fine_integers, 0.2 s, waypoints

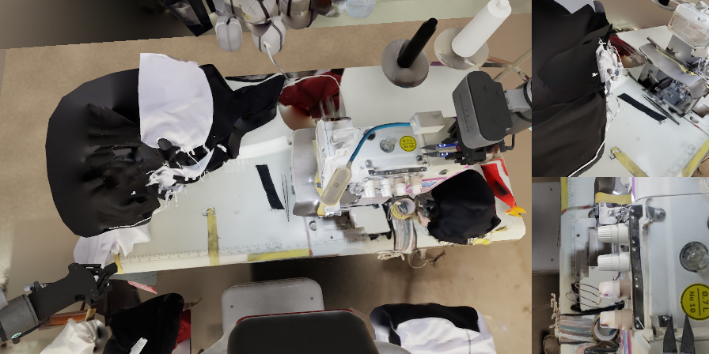R 357 -354 289, 0 5 -100, 100 0 0, 25. L 188 312 216, 40 -69 -61, -68 -66 30, 0. Camera 179 14 874, 25 -2 -97, -8 -100 0
35699,-35351,28912,-21953,-21891,-537,2550,18773,31196,21620,22609,-7669,8926,0

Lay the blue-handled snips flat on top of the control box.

36351,-35774,27709,-21990,-21868,-560,980,18824,31262,21609,22630,-7674,8918,0
